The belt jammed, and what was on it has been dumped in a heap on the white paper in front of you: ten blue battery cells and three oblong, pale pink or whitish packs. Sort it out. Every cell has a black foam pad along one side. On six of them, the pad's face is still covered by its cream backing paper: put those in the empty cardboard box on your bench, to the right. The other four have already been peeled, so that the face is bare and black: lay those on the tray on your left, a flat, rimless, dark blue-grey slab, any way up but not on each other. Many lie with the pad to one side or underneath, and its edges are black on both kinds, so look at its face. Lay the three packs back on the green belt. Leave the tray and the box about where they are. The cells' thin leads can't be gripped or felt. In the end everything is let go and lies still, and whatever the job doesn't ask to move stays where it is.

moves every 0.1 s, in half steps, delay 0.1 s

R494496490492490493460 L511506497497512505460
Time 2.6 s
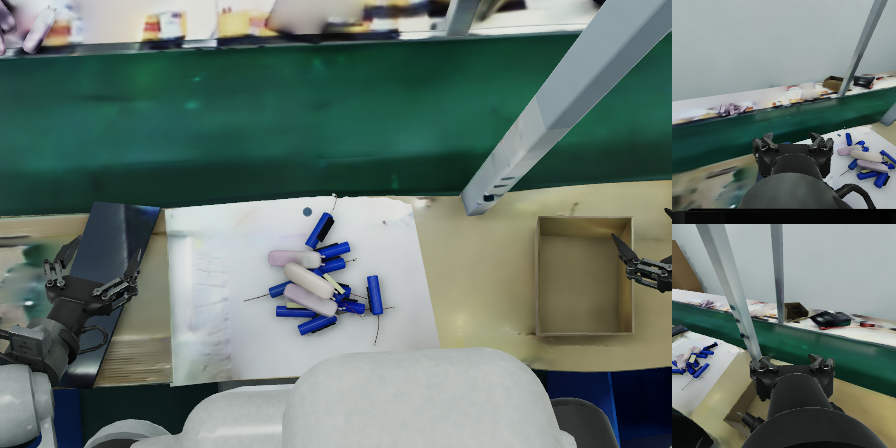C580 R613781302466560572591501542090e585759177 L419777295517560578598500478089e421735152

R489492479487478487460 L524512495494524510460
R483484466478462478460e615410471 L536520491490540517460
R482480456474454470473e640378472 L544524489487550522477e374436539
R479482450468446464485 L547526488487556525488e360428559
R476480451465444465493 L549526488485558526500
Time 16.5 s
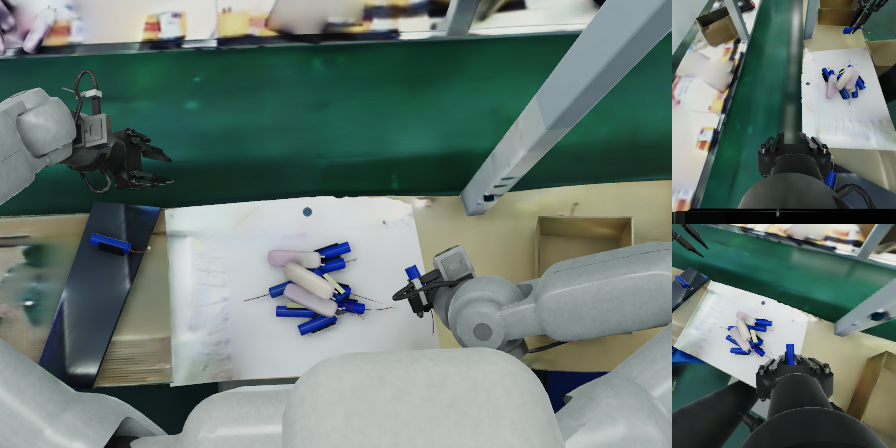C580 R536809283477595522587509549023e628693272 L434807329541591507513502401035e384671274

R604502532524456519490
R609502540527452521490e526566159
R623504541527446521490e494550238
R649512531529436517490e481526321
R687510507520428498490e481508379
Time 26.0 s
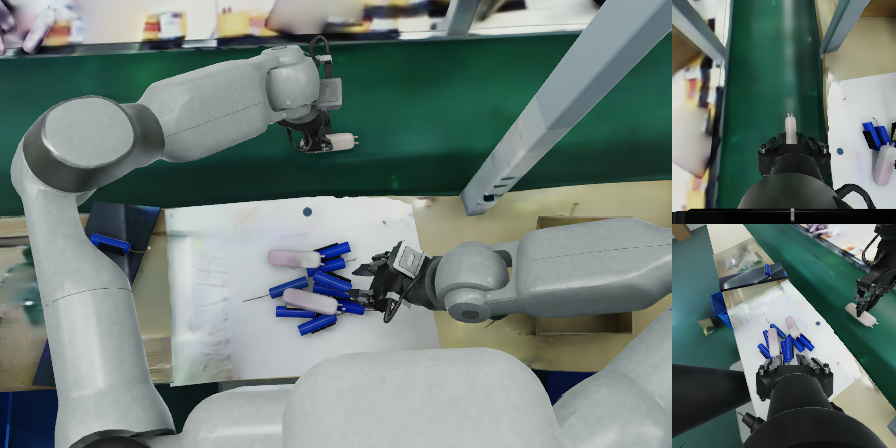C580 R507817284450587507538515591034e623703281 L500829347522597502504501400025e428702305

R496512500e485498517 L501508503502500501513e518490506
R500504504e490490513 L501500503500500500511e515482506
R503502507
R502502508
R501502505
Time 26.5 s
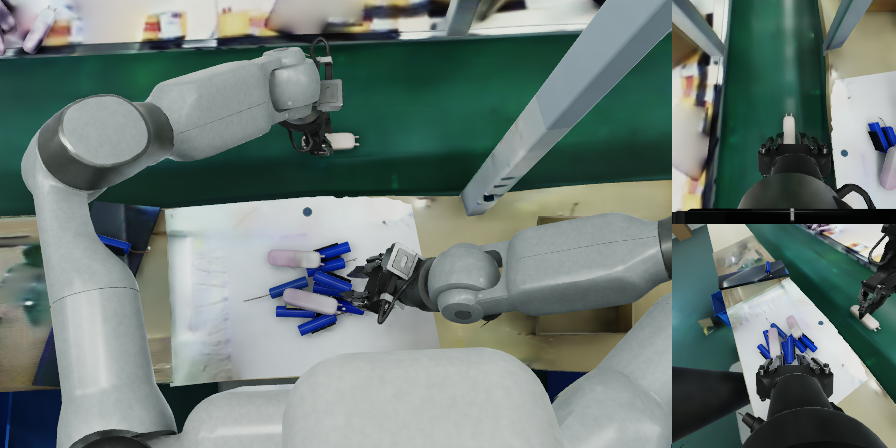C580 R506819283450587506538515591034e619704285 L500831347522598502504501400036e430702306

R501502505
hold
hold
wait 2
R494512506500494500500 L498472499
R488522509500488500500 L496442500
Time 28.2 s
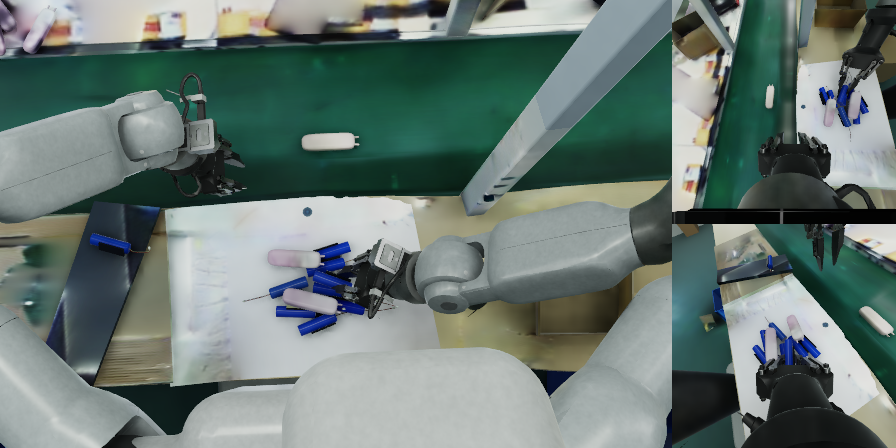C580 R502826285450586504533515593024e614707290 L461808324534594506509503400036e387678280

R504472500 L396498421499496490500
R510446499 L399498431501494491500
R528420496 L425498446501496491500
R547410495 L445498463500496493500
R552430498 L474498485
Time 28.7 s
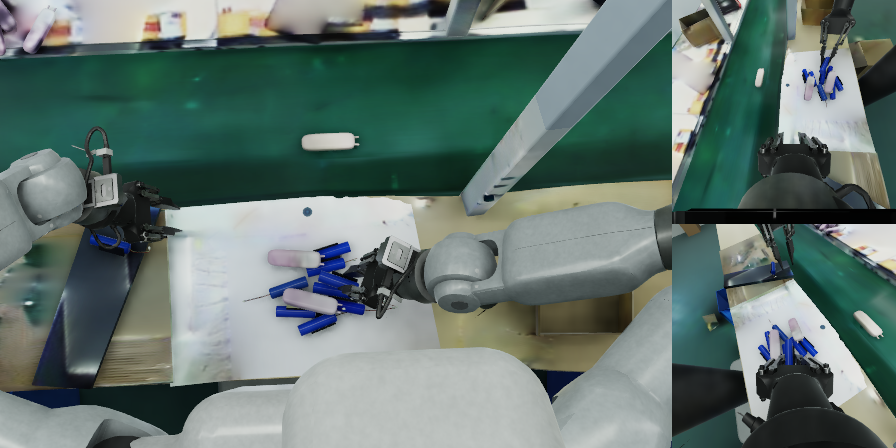C580 R506816284450587503532515594024e619701286 L437807308541591507513502401036e370679254

R546450502e546448446 L491500495
R528476500e521466473
R510488503
hold
hold
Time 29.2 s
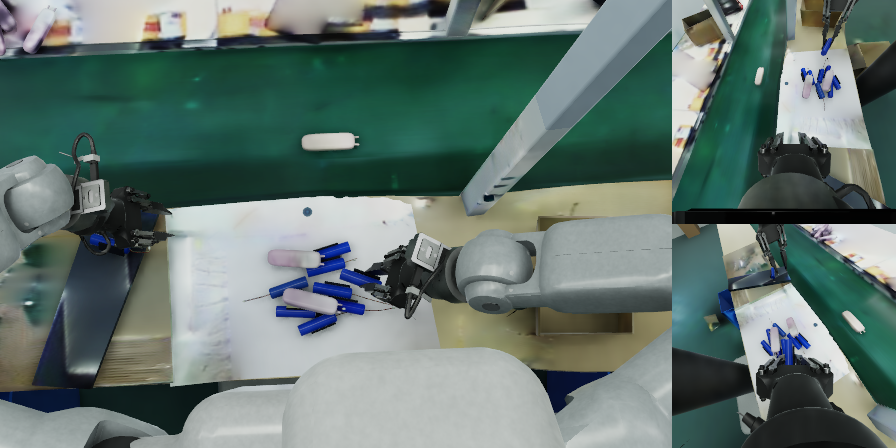C580 R513808284450587504533515593024e628691276 L435807306542591507513501401036e368679249

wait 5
R527498502503498499490
R552496506503496499490
R591494515503496499490
R616490525505494499490
R635490536507496497490e565496329
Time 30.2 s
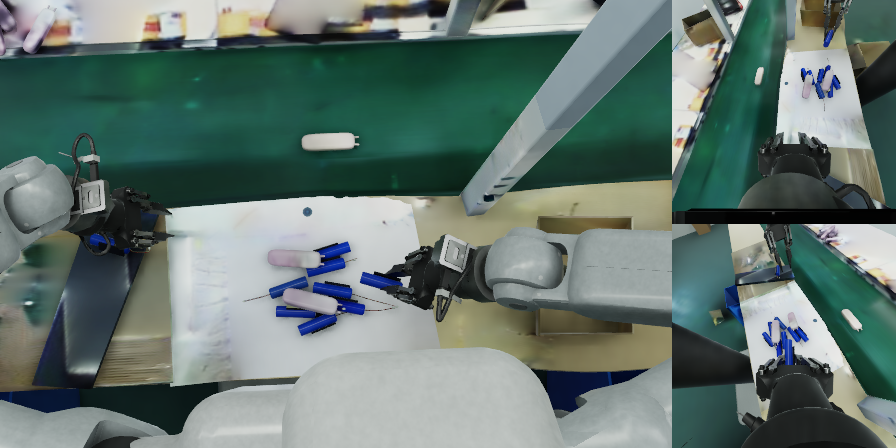C580 R524806283449586501526514596024e635689262 L435807306542591507513502401036e368679249

R636488537508498498490e550534306
R636486542510498499490
R632484539508500502490
R631484541508500502490 L522502487504504500500
R638486538507498500490 L544502473507506500500
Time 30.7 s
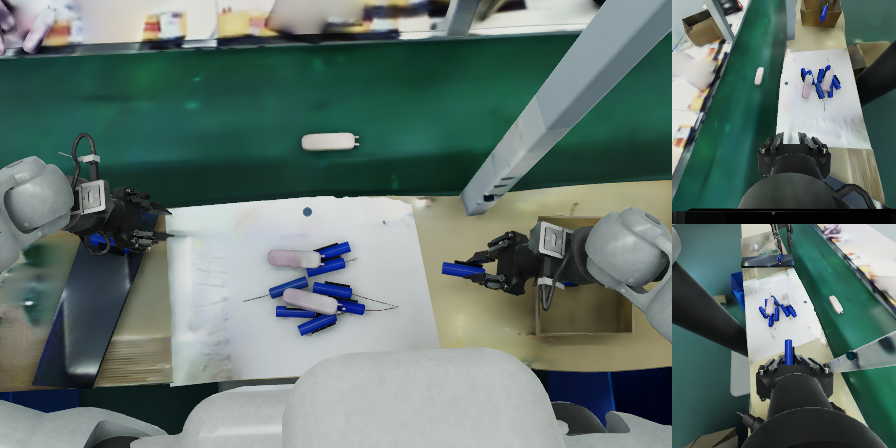C580 R556803288450587500515509598024e643699220 L435807306541591508513503401036e368680249

R638490531507496500490 L577502446507510497500
R640492527507496497490e488526451 L594504433509514496500
R642500524507496497490e491516472 L608504420510516494500
R641502528507496500490 L612504418510516494500
R613538514504498498490 L615504417510516494500
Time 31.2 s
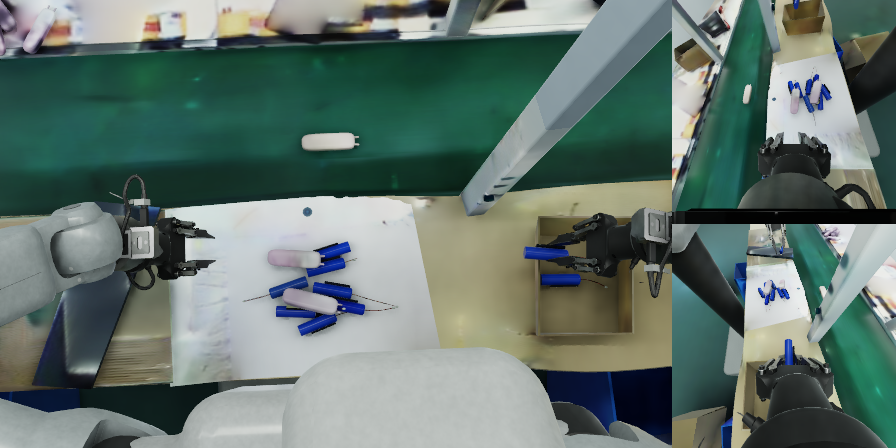C580 R589801294450587501507502600024e641705206 L455808294544589513504513401036e369682251

R577570499501498498490 L614502419512518496500
R533594492 L612502418510518494500
R514602497 L612502418510516494500e536556573
R500584496 L591518440508512495500e544562575
R502566497 L578530456503510495500
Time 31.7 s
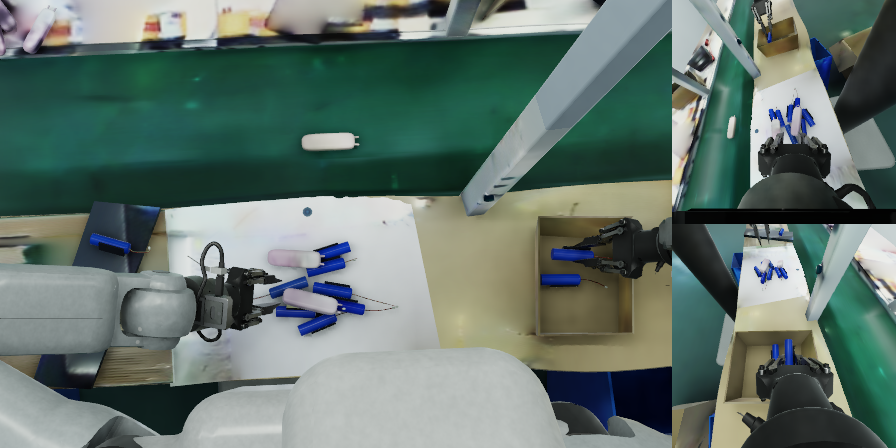C580 R601819295450586503506500600024e643701216 L481809277549585518492525404036e376690267

R496548507 L548540487
R493538512 L532544498
R498520508498498496514 L513528505e533514538
R507510497496498495513 L503512502e521498524
R507504497499500497512
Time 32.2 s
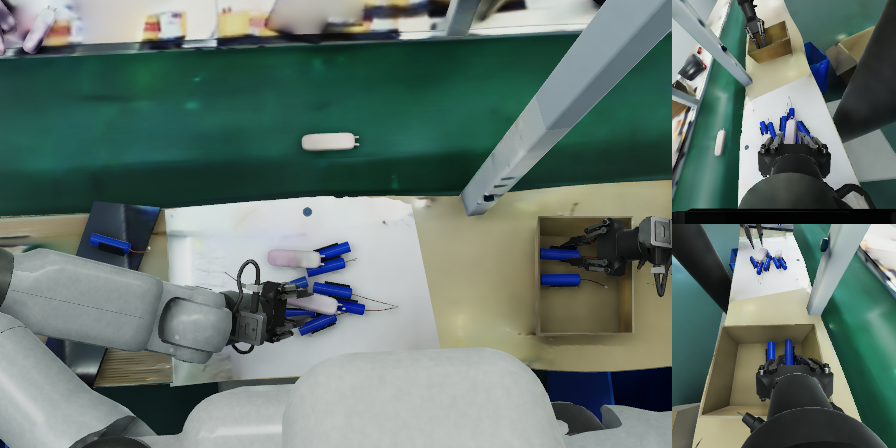C580 R599828297450587502505501600028e644692234 L491817274551584517489526404036e385700279

R504504498
R503502499
hold
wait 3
Le512490514
Le512490514
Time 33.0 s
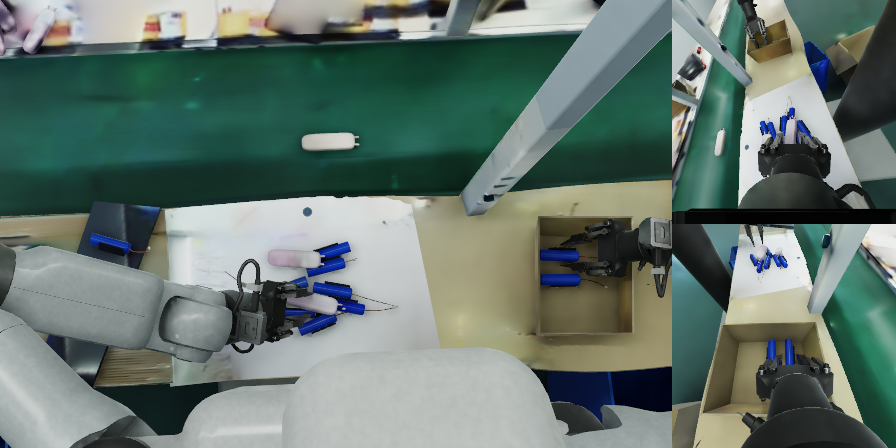C580 R599829296451587502505501600036e644692234 L491817274551585517489526404036e386699280

hold
hold
hold
hold
R504472500 L505510508489502503505
R507444500 L510522515479506504505
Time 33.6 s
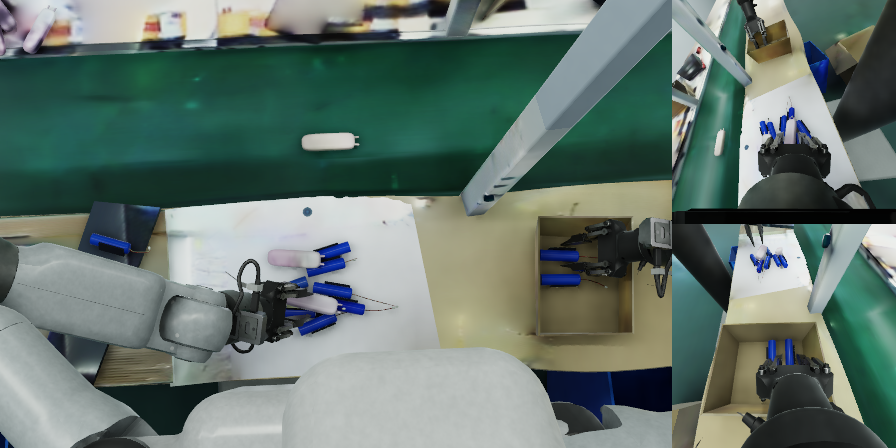C580 R600828295452588500504502600036e643694231 L491817273550585515489524404037e388698282

R501400517506504506500 L514524520489506503500
R504374516506504506500 L511526509496502502500e538504534
R500366493502500501500 L514526492e537508531
R490374462494496499500 L513524498
R471394431485490498500 L505514499499500502460
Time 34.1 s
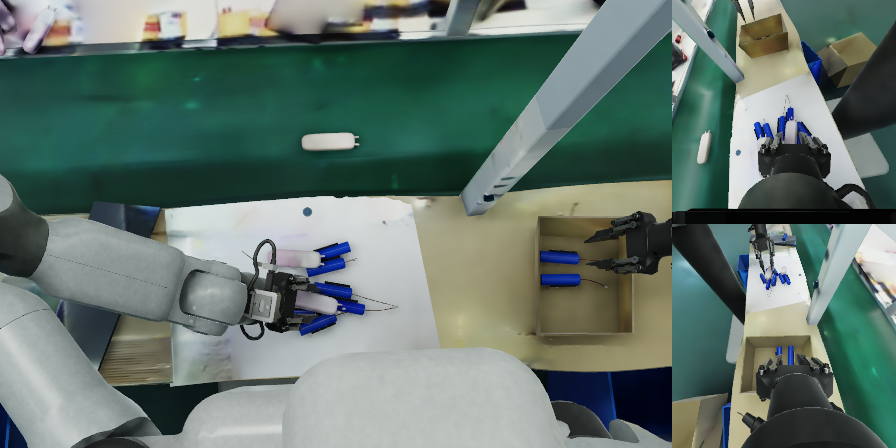C580 R602802293452588497503505600036e641705207 L494823275549587507485516402041e395698289

R461412409480488495500e495464465 L503504499500500500460
R440430401480486495500e503428476 L502500501500500500471
R428442394478484494500 L502500501500500500471e519488516
R403486433489492496500 L503500499500500500471e522486518
R383524474502498497500
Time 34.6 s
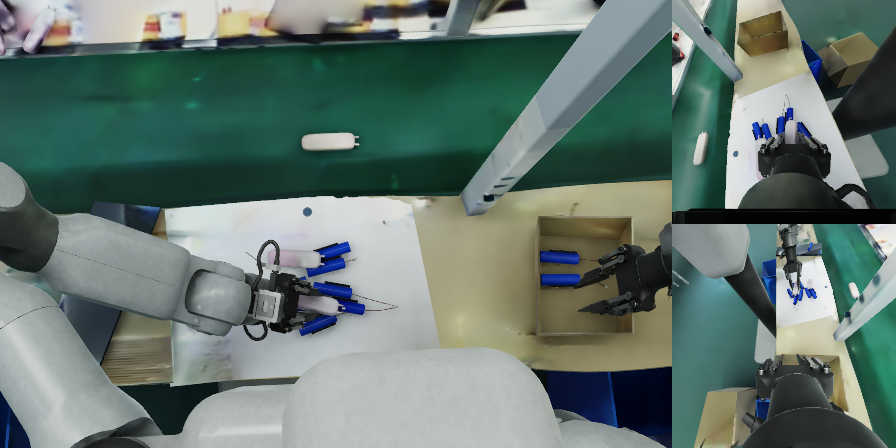C580 R588784273456588480497520598036e640697201 L495824275549587506485515402029e397698291

R378554506513502498500e511480539 L494474499
R382568525519506500500e515484560 L491448499
R392570524516506500500 L489424519
R397566520513504501500 L485414533
R419548515511502502500 L487432546
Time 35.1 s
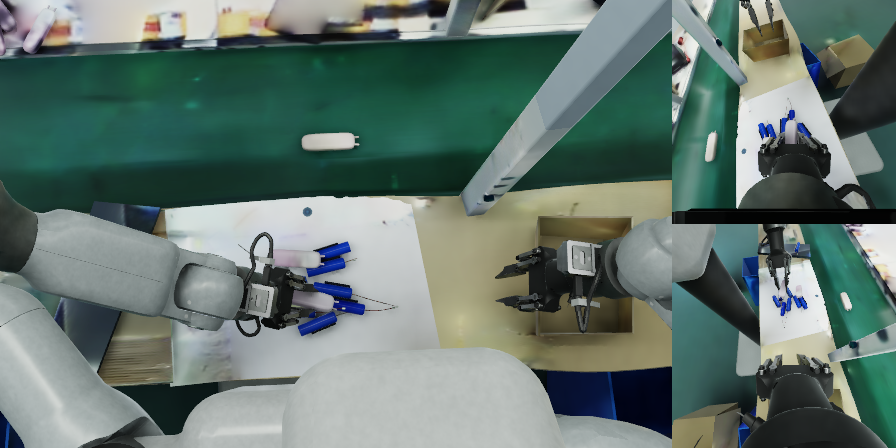C580 R562798280457590497505506600036e643693211 L492814277548587506485515402029e395689289

R439536505506500501500 L493454540
R468518499 L497478521
R485506491 L500492512
R494500494
R496500495
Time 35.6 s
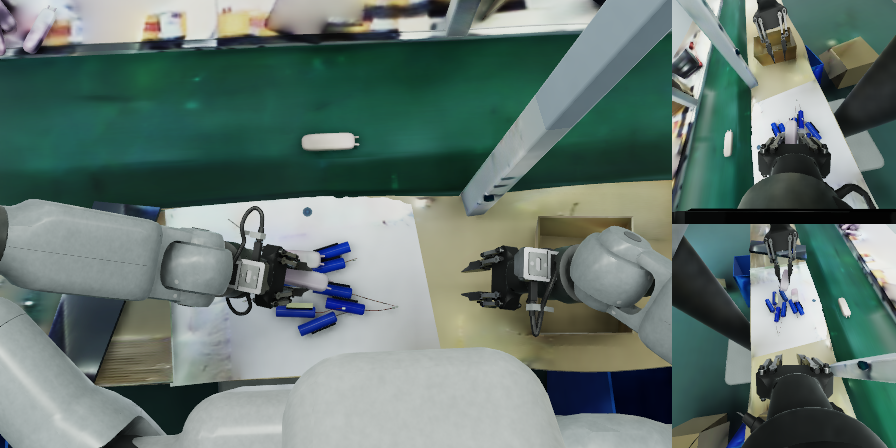C580 R552804282457590502506501600036e644693223 L491806283548587507485516402029e391680285

R498498496
R497498498
hold
hold
hold
hold
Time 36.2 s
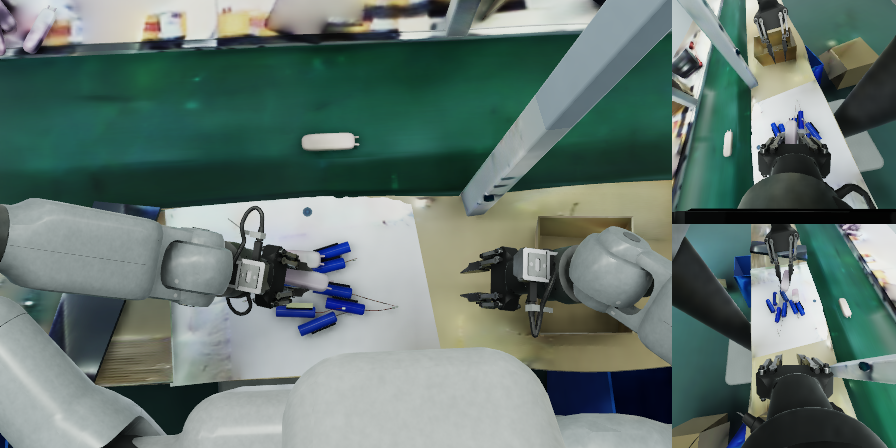C580 R552804282457590501506501600036e644693223 L491806283548587506485515402029e392679285

hold
L493502524498498499490
L484504546497496501490
L469508587497492501490
L465510605496492500490
R474506496501500503500 L457512626496490502490
R449510493 L456512628496490502490
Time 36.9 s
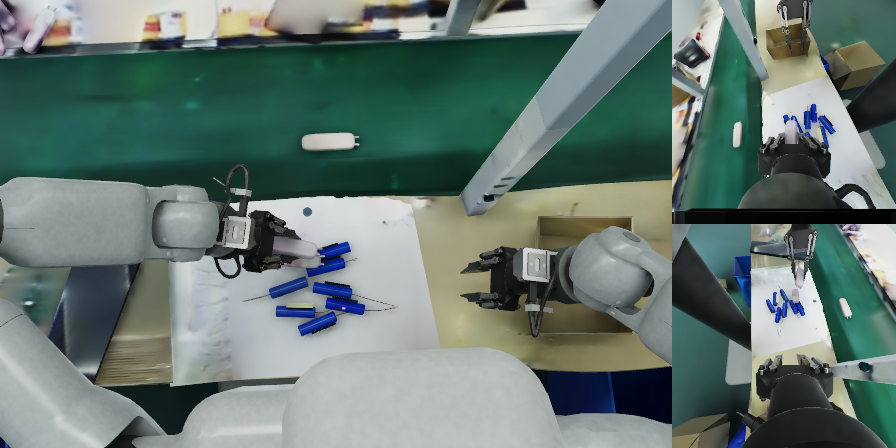C580 R551804282456590502506501600036e644693226 L485808299549587504490510401029e392678285

R412518480499498506500 L457510630496490502490e503516507
R387524475498496511500 L456512628496488502490e506524510
R375528467498494511500 L455514634497488501490
R372530465498494511500 L449518640496490502490
R366530462497494510500 L457530626496490502490
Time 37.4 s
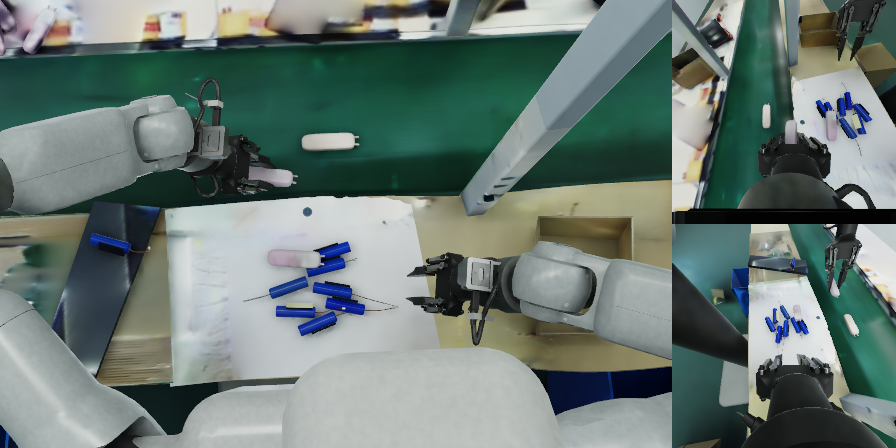C580 R528808280450587504508500600036e639696250 L475811330547588503497505400029e395681288

R364530466498494511500e418560649 L467540606496488502490
R367530469498494511500e408568634 L493566554495492501490
R371530467499494509500 L513582522
R391534477500496507500 L520578498
R412542480499496506500 L513562498497498501490
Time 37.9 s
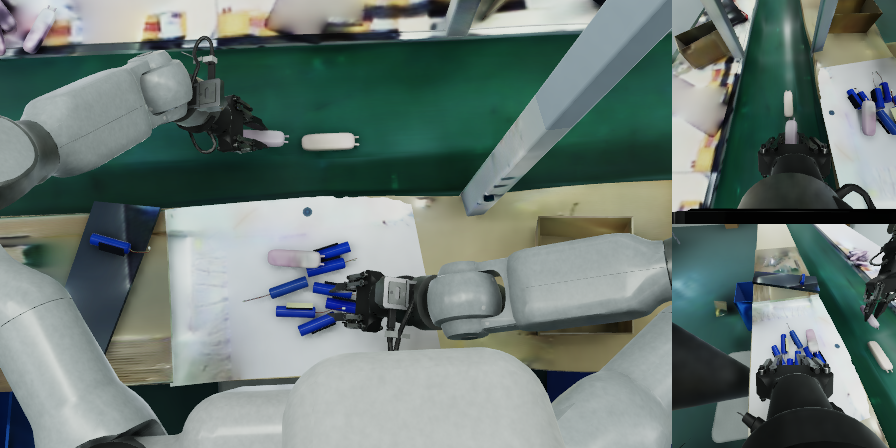C580 R497815275443582503507501600036e621710281 L473824346546589503503502400029e405693296

R442546491e436542545 L507546504
R460546497e444528539 L505540503
R482530499 L502522501500498500514
R495512501 L502506501501498498513
L502500501501500498511
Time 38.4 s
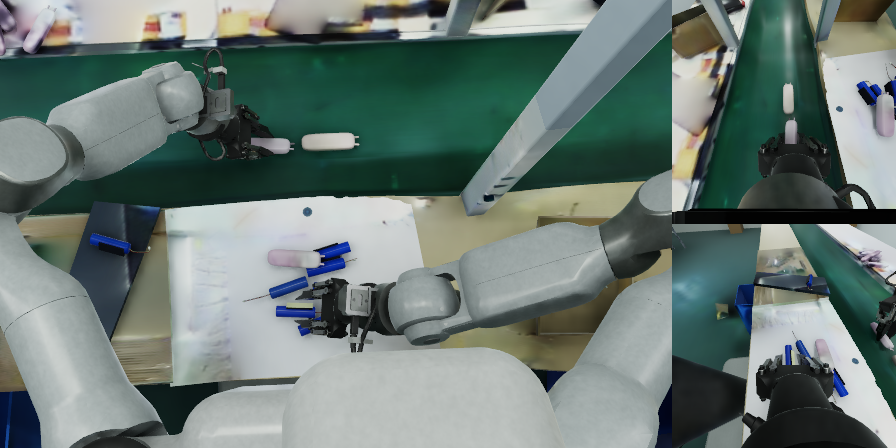C580 R485823273441581502505501600036e608719290 L474834347546589503504502400034e409701298

R502504501
hold
hold
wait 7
R493512500 L496472500
R485524502 L493446500
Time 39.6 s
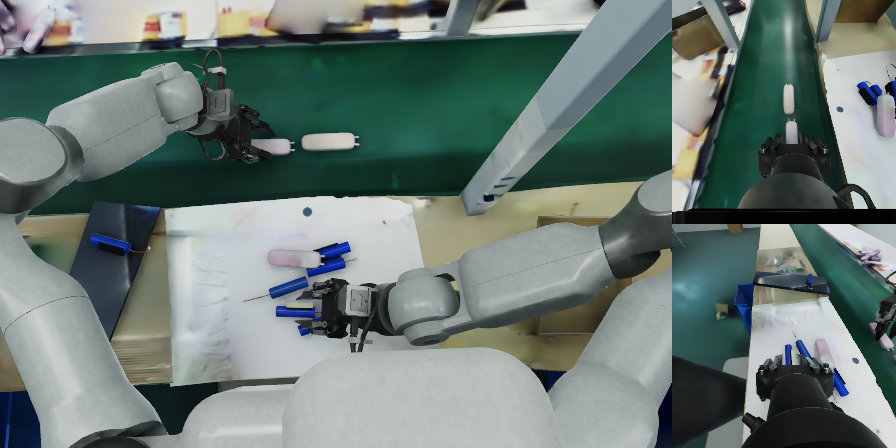C580 R485824274442581502505501600036e608720290 L474833346546589503504502400041e408699297

R483526501 L487408502
R483520501e471508518 L484386495
R483518501e471504518 L461398468501498503493
R485518502 L441422439501496503493
R491510504501498498464 L424464406496496502495
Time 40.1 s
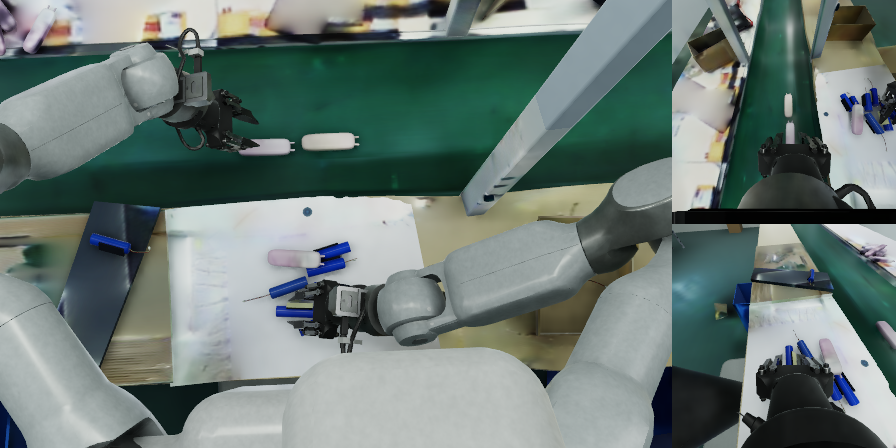C580 R482830274442581502505501600036e603723293 L467811344545589505506503400037e397684290

R496504500500498500464 L421486399499496502500
R497500501500500500475 L417496393498494503500
R499500502500500500476 L419496394498494503500
R499498502500500500476 L425494404499494502500e429498392
R501498503500500500476e492490509 L429496409499494502500e435506387
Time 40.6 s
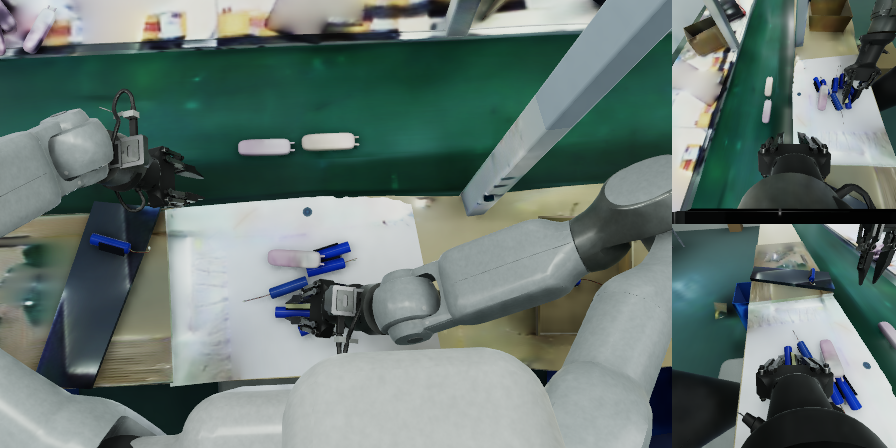C580 R481831274442581502505501600025e601723294 L445808319542591506510502401035e379676269

R504480500e498476511 L449496430
R508460502 L467494450498498499500
R517432499 L486494477
R528420500 L497498493
R538420499
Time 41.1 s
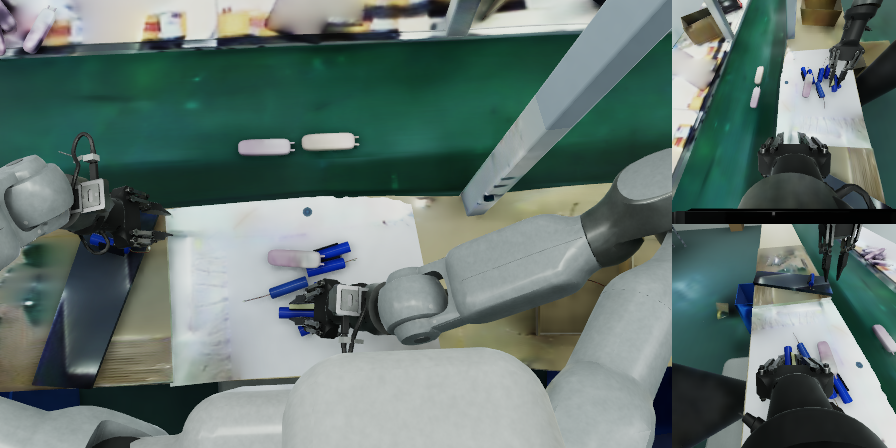C580 R483823273442582501504502600025e604717294 L434807306541591507513501401035e369678251

R545428499
R542448500e542440481
R532462501e528448489
R518480501
R507490500
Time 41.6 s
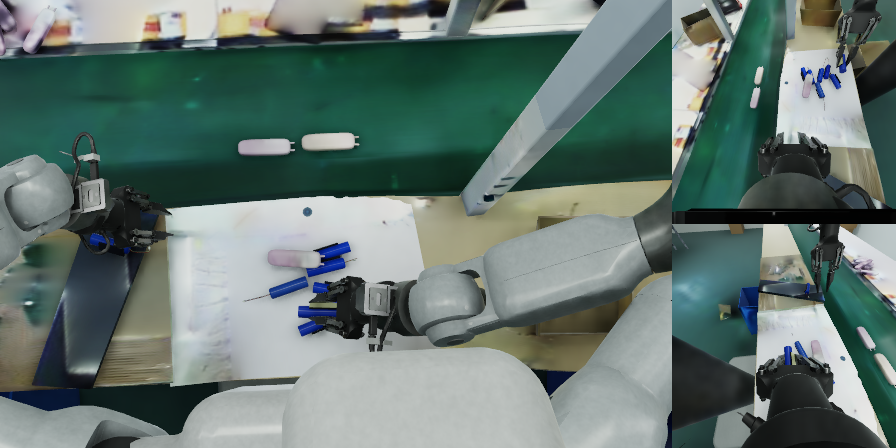C580 R492810273442581502505501600025e613705290 L434807306541591507513501401035e369678251

R501496498
R499496497
R499496497
R499496497
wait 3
R526498506
R552496510501500498490
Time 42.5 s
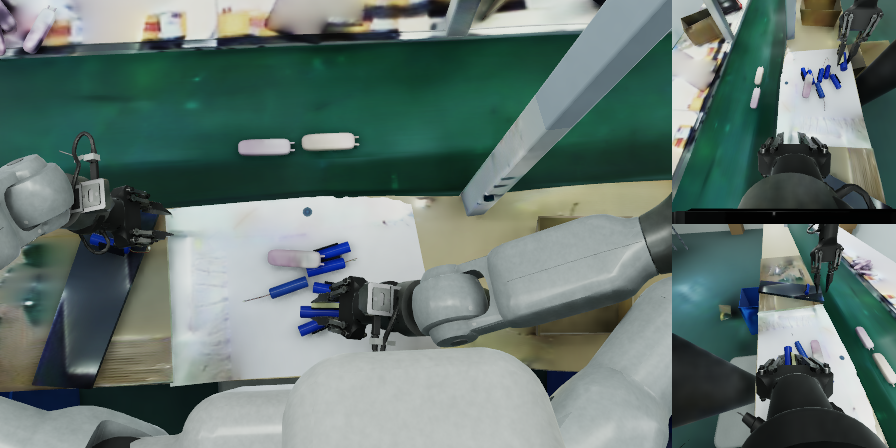C580 R493809272442581501505502600025e616702288 L434807307541591507513501401035e369678251

R591494524501502494490
R614490528501502494490
R630488540501504494490
R634488540501504494490
R636488546504506493490
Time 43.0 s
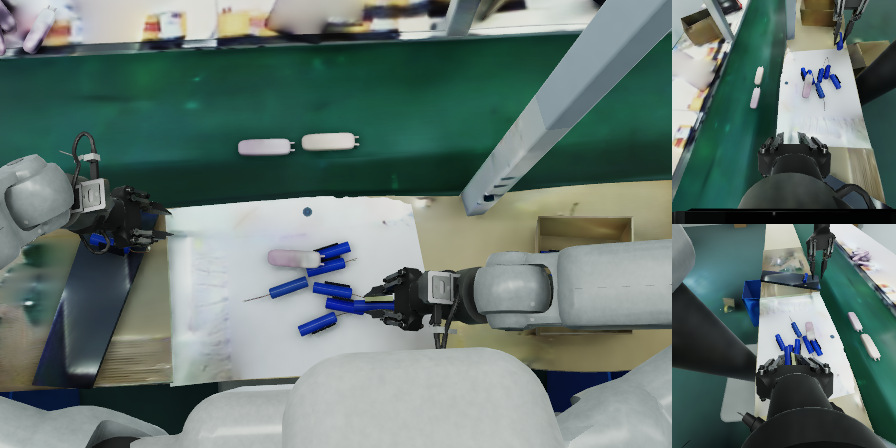C580 R517807275445583499502502600025e632692266 L434807307541591507513501401035e369677252

R636488549504508493490
R635486548503508495490 L524502495499504502514
R633486551503510495490 L548504489496508502514
R630486552503510495490 L583508482493516503510
R632486548505508496490 L599510478491520504500
